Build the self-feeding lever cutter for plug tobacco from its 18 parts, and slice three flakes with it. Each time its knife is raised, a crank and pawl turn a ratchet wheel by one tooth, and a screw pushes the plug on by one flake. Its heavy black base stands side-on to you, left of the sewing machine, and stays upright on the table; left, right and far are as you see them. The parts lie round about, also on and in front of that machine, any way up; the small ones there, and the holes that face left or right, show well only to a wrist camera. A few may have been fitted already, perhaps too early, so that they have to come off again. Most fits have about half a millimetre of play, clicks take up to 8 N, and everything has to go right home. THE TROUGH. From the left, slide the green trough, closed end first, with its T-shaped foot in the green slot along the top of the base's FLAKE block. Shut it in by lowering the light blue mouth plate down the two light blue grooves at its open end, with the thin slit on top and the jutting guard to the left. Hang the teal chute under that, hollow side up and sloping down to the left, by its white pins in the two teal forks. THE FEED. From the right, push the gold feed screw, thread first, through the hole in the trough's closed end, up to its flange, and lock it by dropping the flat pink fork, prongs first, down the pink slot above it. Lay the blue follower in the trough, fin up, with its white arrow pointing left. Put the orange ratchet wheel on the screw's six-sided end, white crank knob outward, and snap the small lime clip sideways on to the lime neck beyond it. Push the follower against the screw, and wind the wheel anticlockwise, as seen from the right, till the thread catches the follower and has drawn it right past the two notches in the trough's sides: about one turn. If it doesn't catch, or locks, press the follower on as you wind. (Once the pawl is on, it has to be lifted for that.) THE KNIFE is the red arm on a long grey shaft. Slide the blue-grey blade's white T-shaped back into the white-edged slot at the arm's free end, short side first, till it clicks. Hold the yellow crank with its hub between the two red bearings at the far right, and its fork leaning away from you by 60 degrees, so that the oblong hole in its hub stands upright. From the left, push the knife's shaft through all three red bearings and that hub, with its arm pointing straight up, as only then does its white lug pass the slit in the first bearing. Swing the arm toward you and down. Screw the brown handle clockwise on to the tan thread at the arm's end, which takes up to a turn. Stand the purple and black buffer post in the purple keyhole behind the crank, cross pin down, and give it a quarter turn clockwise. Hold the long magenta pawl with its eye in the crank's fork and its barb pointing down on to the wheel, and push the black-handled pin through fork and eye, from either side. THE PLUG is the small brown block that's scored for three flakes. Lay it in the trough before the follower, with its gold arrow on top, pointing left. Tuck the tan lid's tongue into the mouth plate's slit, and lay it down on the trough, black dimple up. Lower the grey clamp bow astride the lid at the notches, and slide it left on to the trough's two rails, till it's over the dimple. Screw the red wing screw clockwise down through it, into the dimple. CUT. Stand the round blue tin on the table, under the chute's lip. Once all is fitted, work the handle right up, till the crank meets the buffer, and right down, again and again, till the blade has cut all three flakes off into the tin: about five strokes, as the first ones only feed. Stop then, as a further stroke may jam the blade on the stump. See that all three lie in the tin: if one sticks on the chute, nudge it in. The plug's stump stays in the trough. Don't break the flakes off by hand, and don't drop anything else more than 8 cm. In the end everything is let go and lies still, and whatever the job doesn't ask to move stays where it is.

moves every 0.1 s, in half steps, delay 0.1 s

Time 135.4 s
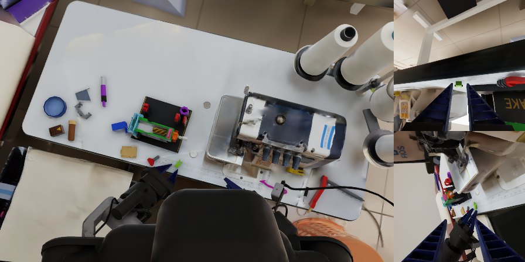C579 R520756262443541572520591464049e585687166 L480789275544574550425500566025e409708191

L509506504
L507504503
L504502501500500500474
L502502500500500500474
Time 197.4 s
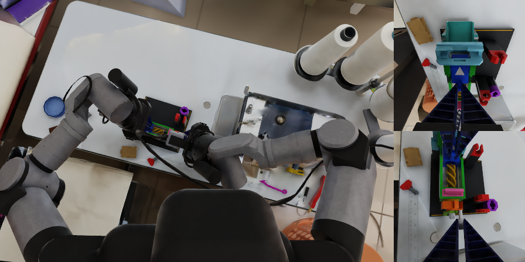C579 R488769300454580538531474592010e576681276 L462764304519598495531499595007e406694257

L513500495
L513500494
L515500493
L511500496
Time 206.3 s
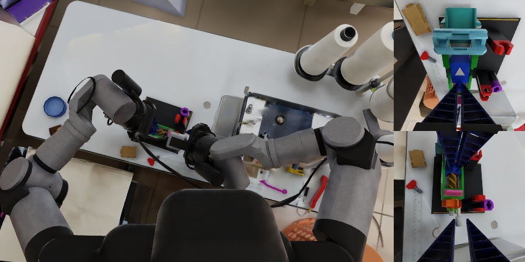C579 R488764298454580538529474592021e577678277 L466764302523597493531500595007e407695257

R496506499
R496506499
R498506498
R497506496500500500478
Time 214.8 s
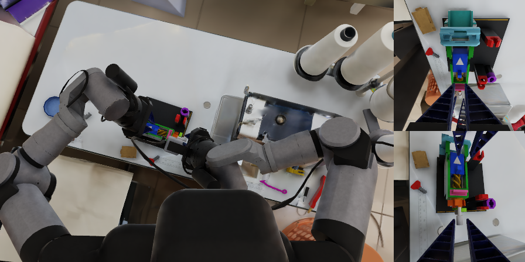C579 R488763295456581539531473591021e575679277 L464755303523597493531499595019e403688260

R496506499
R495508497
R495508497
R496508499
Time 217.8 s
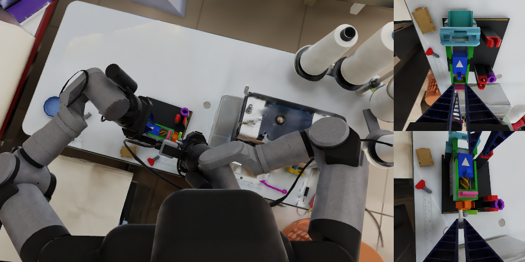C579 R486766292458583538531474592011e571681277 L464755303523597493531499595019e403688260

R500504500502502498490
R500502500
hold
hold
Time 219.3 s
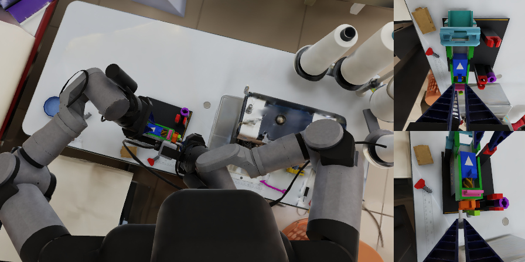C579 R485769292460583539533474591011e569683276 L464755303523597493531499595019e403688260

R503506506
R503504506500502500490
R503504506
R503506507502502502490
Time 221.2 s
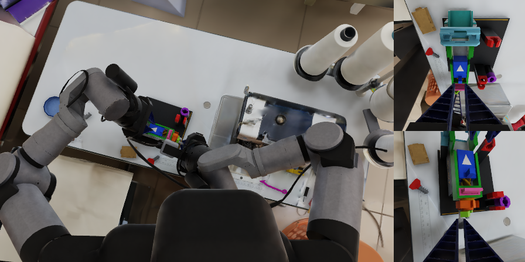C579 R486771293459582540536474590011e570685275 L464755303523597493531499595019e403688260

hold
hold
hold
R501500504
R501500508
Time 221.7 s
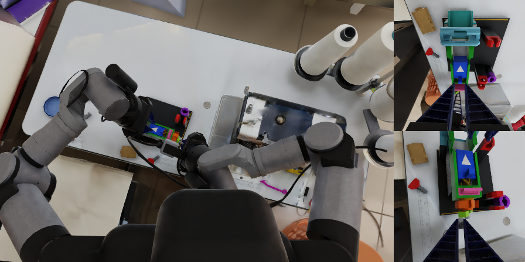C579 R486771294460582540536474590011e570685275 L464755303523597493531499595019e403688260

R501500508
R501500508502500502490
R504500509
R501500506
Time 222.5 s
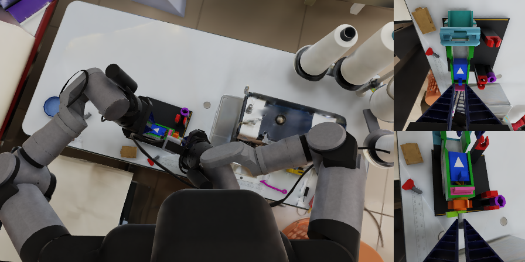C579 R487771296459581541537474589011e572685275 L464755303523597493531499595019e403688260

R501498506
R500498502
R500496502
R501496504500498502490
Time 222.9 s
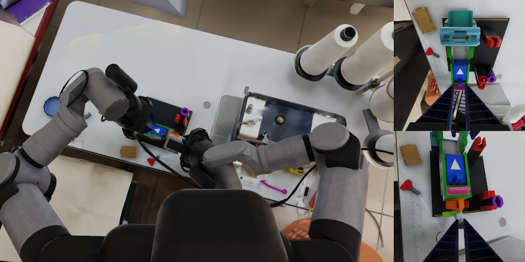C579 R487771297458581541537474589011e573684275 L464755303523597493531499595019e403688260

R501496504
hold
hold
hold
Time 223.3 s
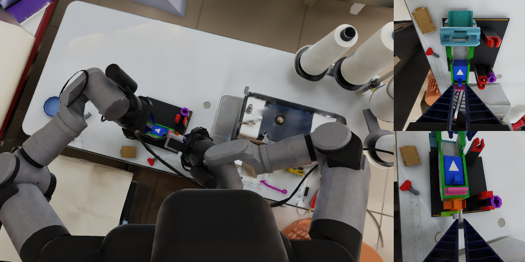C579 R488771298457580541537474589011e574684275 L464755303523597493531499595019e402688260

hold
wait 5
R498500498500500500514 L488502502500496502525
R500500500500500500512 L476506502500494502525
R500500500500500500509 L470510502500494502515
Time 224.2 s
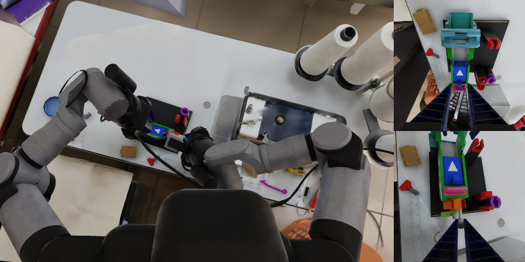C579 R488770298457580541537474589017e574684275 L463755303523597494530499595035e402687260

L471510499500494502500
L472508501501494504500
L472508501499494504500
R500500500 L472508501498492502500
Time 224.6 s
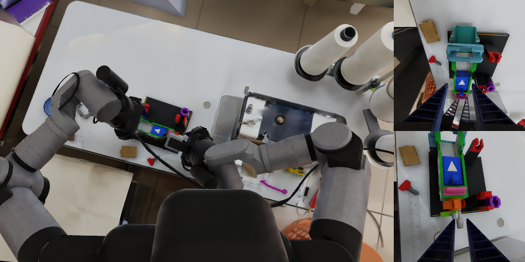C579 R488770298457580541537474589021e574684275 L457757303521598495526500596043e399687257

L480508500500494502500
L480508500500494502500
L476508500
L469510500500494502500
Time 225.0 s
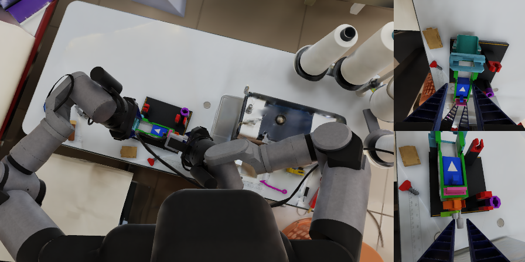C579 R488770298457580541537474589021e574684275 L453758303519598495523500597043e397686256

L471510499498492502500
L472510501498492502500
L470508502500492502500
L469508500501494504500
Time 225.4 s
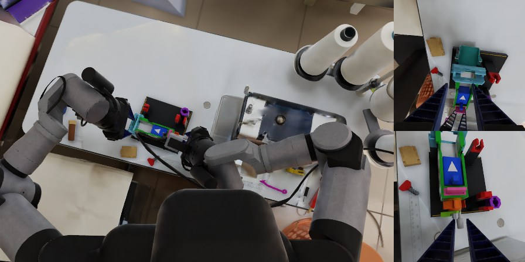C579 R488770298457580541537474589021e574684275 L446760304518598496517501599043e395686253

L480506500
R502496500 L482506501500496502500
R504494497 L474510501498494502500
R503492495 L467510500498492502500
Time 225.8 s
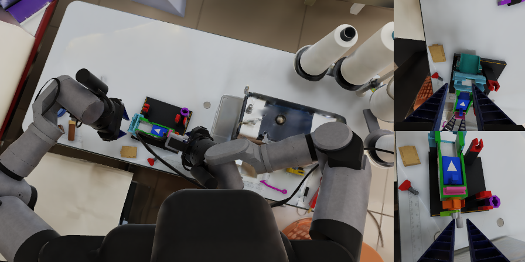C579 R488770298457580541537474589021e574683275 L441761304516599497514501599043e393685252

R503492495 L470510502500492502500
R504490497 L471510499500492502500
R502490498 L469510500500494502500
R502490498 L468510502499494504500
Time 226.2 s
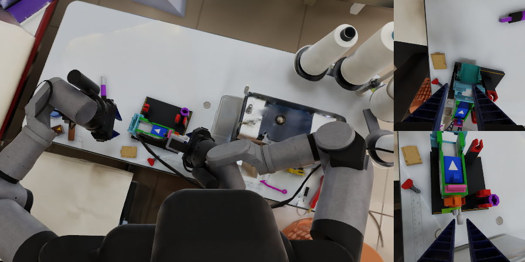C579 R489769297457580541536474589021e575683275 L436763304515599497510501599043e392685250

R502494498 L478506500498494502500
R502494498 L480506500500494502500
R502492498 L473508499500494502500
R502490498 L469510500501494504500
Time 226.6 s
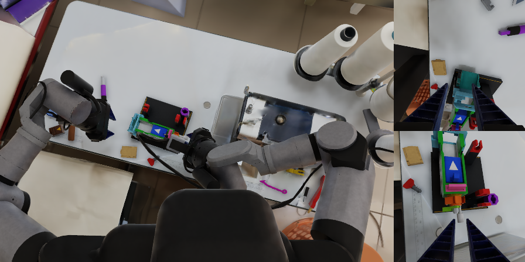C579 R489767296457580541536474589021e576682275 L431764304513599498506501600043e390684248

R504490497 L470510502499494504500
R504490497 L472510501498494502500
R504490497 L470510502500492502500
R502490498 L469510500500492502500
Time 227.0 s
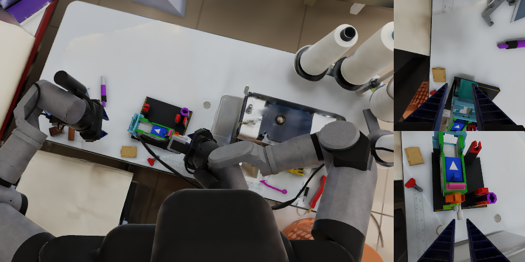C579 R490766296457580541536474589021e577681275 L425766305511599499502501600043e389683247

R502494498 L477506498
R500496500 L478506500500496502500
L476508500500494502500
L469510500499492504500
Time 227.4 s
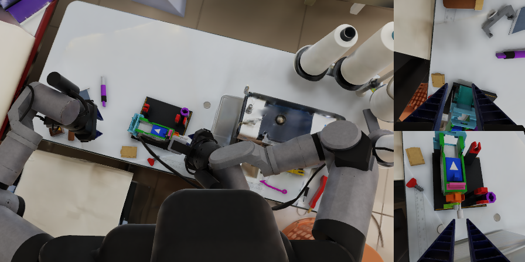C579 R490765295457580541536474589021e577681275 L420767304510600499498501600043e388683246

L467510500499492504500
L469510500500494502500
L469510500500494502500
L469510500498492502500
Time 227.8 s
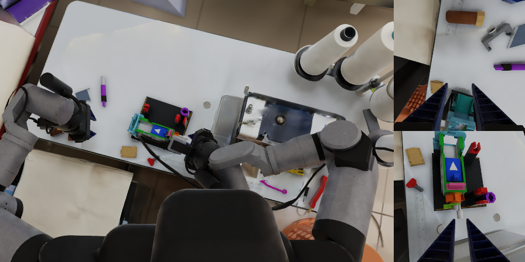C579 R490765296457580541537474589021e577681275 L414769305508600499494501600043e388683245

L480506500
L480506500500496502500
L476508500500494502500
L467510500499492504500
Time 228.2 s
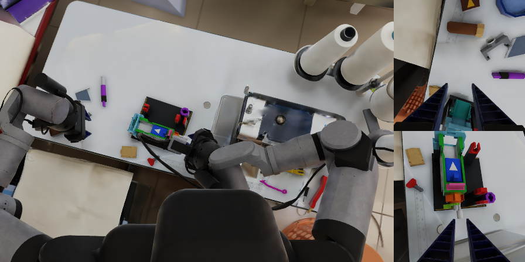C579 R490765296457580541537474589021e577681275 L411770305507600499490501600043e387682244

L467510500501492504500
L470508502501494504500
L469510500498494502500
L469510500498494502500
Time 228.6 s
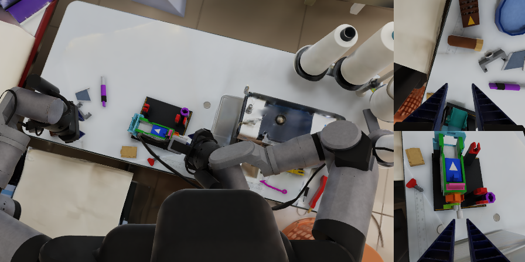C579 R490765296457580541537474589021e577681275 L404772305504600499485502599043e387682244

L480506502
L482504501500496502500
L476506502500494502500
L470508502500492502500e503510495
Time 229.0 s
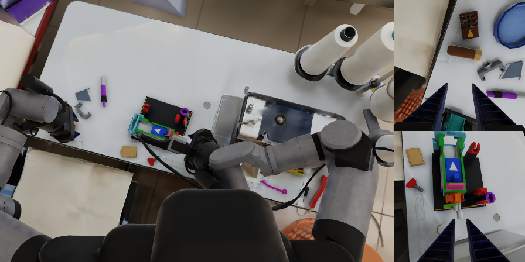C579 R490765296457580541537474589021e577681275 L399773305503600499482502598043e387682244

L470510502501492504500e503510495
L473510497500492502500
L471510499500494502500
L471510497498494502500
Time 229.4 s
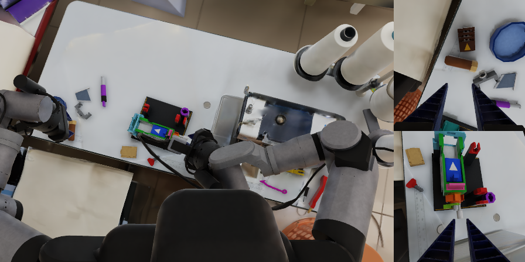C579 R490765296457580541537474589021e577681275 L393775306501600500477500597043e387683243

L480506500
L484506501500496502500
L482506501500494502500
L482506499
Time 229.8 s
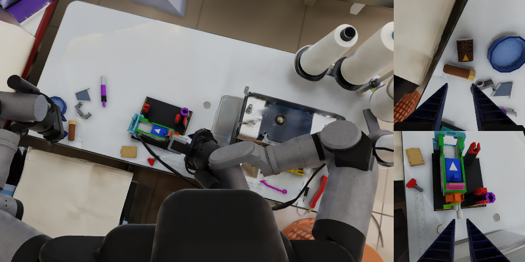C579 R490765296457580541537474589021e577681275 L390776306500600499475500597043e388683244

L484506501500496502500
L486506503
L488504502500498502500
L488504500
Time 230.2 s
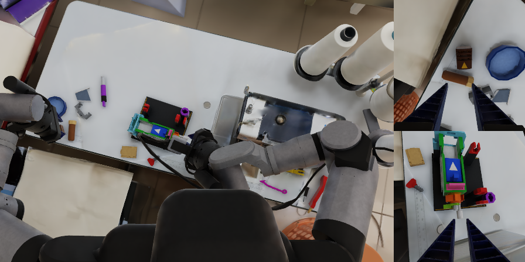C579 R490765296457580541537474589021e577681275 L386777305498600499472500596043e388684244

L490504502500496500500
L490504500
L494502501
L494502503500498502500
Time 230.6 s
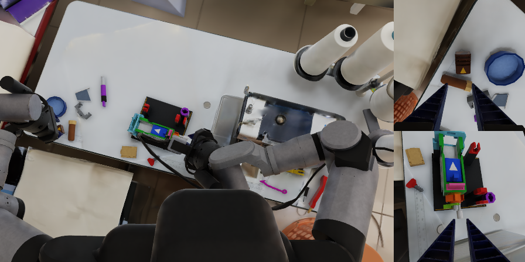C579 R490765296457580541537474589021e577681275 L384777305498600499471500596043e388684244

L494502503
L494504501
L494504499
L496504499500498500500
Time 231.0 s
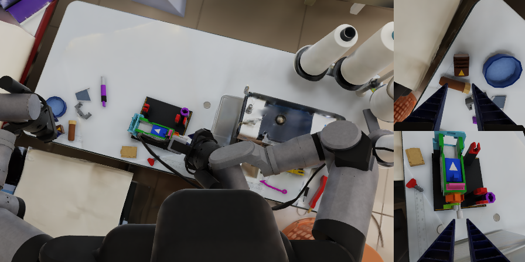C579 R490765296457580541537474589021e577681275 L382778306497600499470500595043e388684245

L496502501
L496504501
L496504501
L496502501500498500500
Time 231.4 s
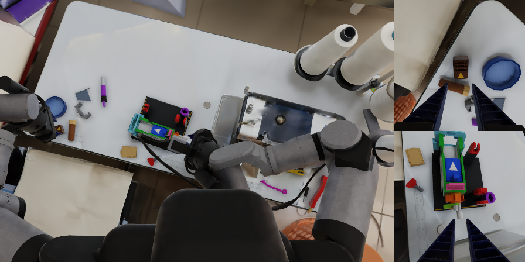C579 R490765296457580541537474589021e577681275 L381778306497600499469500595043e389684245

L496502501
L496502501
L494504499500498500500
L498502500
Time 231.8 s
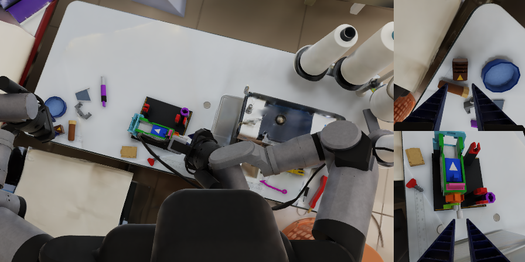C579 R490765296457580541537474589021e577681275 L380778306496600499468500595043e389684245

hold
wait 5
L500514500
L502524502498498502500
L500522498
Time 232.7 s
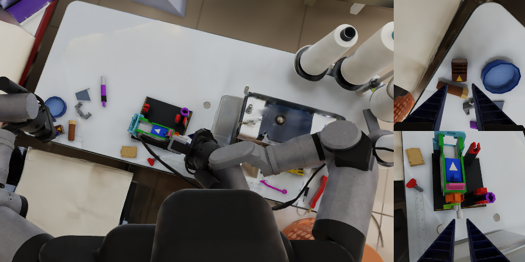C579 R490765296457580541537474589021e577681275 L381780306497600499467500594043e390685246

L500516500
L496516499
L498514498
L498508498
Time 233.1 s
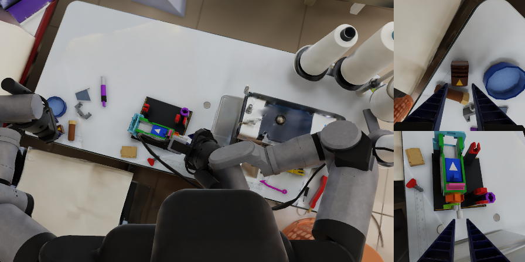C579 R490765296457580541537474589021e577681275 L381784306496600499467500594043e392687247

L498508498
L498510500
L498510498
L498510498
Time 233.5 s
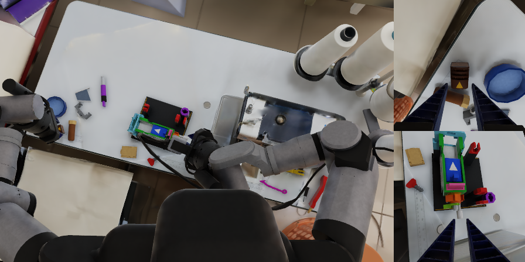C579 R490765296457580541537474589021e577681275 L381785306496600499467500594043e392687248

L498508498
L498504498500500502460
L498502498500500502460
L497502496500502500470
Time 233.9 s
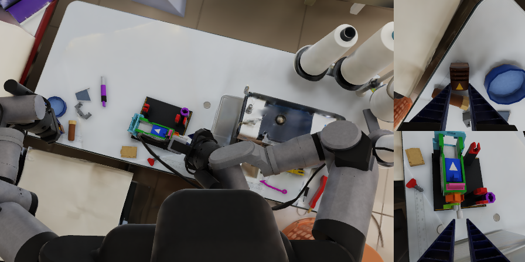C579 R490765296457580541537474589021e577681275 L381786307496600499466499594029e393688248

L495502497500500500472
L495502497498498500472
L495502497498500500472
L499502496
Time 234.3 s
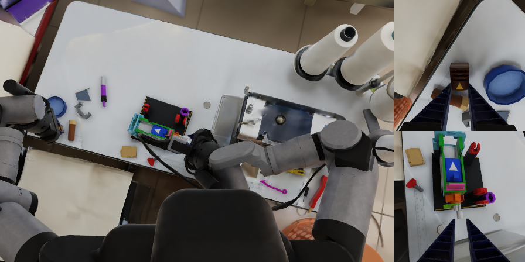C579 R490765296457580541537474589021e577681275 L381786307496600499466499594029e393688248

hold
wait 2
R502494489501496504500 L504490497
R504490479499492508500 L508480499500502500490
R508492468498490509500 L509472504500504500490
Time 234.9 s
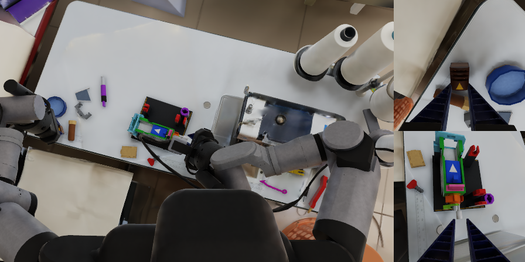C579 R490763294453578541535474590021e580680274 L381785305495600498467500594029e392687248

R508492468499490508500 L509470506500504500490
R507494472499492508500 L508474509
R506496477497492507500 L516480509502506500490
R507496480499492504500 L523482506502508498490
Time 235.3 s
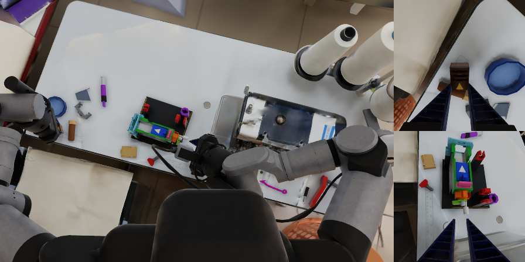C579 R492761290447576537531476592021e586679272 L383781306495600497470501595029e390685247

R505494481499494504500 L526480507500508498490
R504496477499494506500 L525482505500506500490
R504496479499494506500 L526480509502508500490
R508498478499494504500 L526480507500508500490
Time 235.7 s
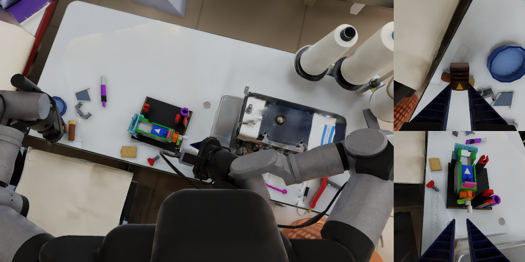C579 R492760287442574536529477593021e589678270 L388778306495600497474502597029e390685246

R506494479499492506500 L525482505500506500490
R505498483499494504500 L518486509
R503498485498496502500 L518486507502506500490
R503496483499494504500 L523486506500508500490
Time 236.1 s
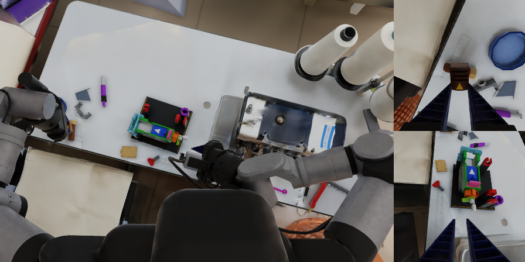C579 R493758284439572533526478594021e593677267 L392776306496600497478502597029e389684246

R505496481499494506500 L528486507500508498490
R507498480499494506500 L530484509502506498490
R506496479499494504500 L532484506502506500490
R506496479499494504500 L529484505502508500490
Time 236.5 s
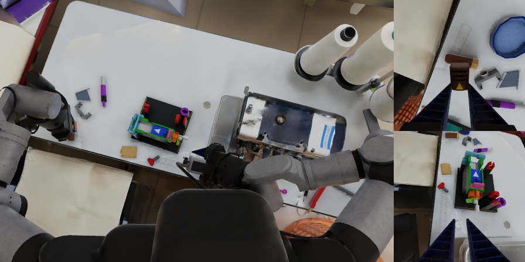C579 R494757281434569531522479595021e597676265 L398774306496600496483503598029e389684247

R504494479499494506500 L527486505502508500490
R505498483499494504500 L524486508502506500490
R504500489 L526486507502506500490
R501502494 L528486507502506500490
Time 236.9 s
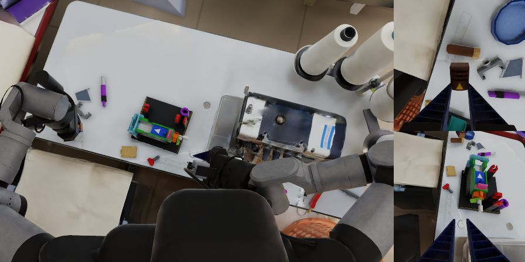C579 R495756278431567528520480596021e600676263 L403772306496600497487503599029e389684247

R501502496e504508491 L529486505502508500490
R501502496e504508491 L530484507502508500490
L530484507502506500490
L530484507502506500490
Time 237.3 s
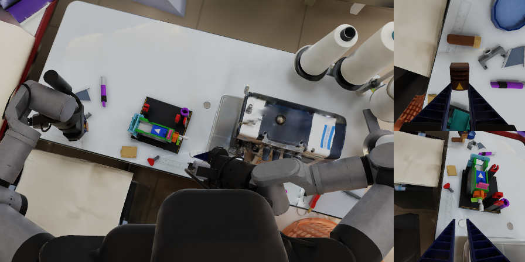C579 R495756278431567528520480596021e600676262 L408770306496600497491503600029e390684247

L529484505502508500490
L528486507502508500490
L528486507502506500490
L527486505504506497490
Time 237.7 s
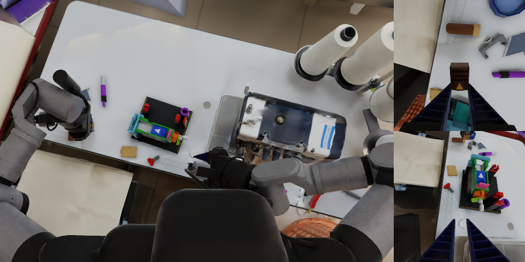C579 R495756278431567528519480596021e600676262 L414768305496600497495503600029e390684248

L529484505504506497490
L529484503502506500490
L529484505502508500490
L532484506504508499490
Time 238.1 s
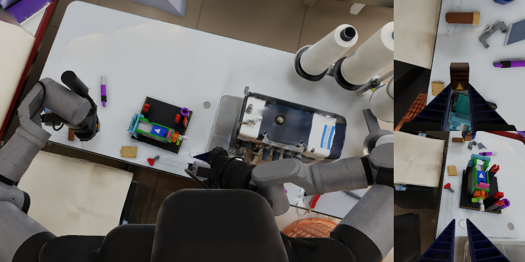C579 R495756278431567528519480596021e600676262 L420766305497600498500502600029e391684249

L529484505504506499490e507508503
L527486503502506500490
L525486503504506499490
L527484505504506499490
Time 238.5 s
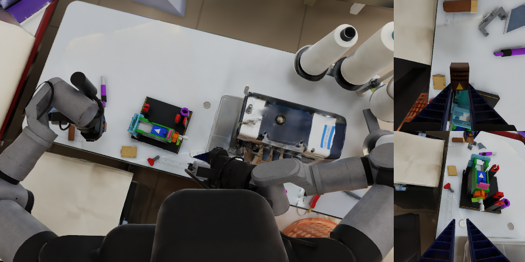C579 R495756278431567528519480596021e600676262 L425764305497600500504501600029e392685250

L529484505504506499490
L529484505504506499490
L529484503504508499490
L529484503504508499490
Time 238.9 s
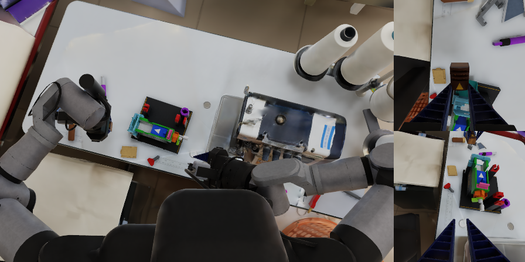C579 R495756278431567528519480596021e600676262 L430762304497600501508499600029e393685251

L529484503502506500490
L527486505502506500490e503488516
L527486505504506499490e501486514
L527484505506506499490
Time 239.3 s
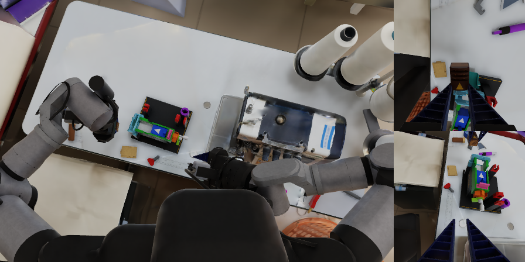C579 R495756278431567528519480596021e600676262 L436760304497600502512498599029e394685253

L529486503506506499490
L531486504504508499490
L531486502504508499490
L529484505504506499490
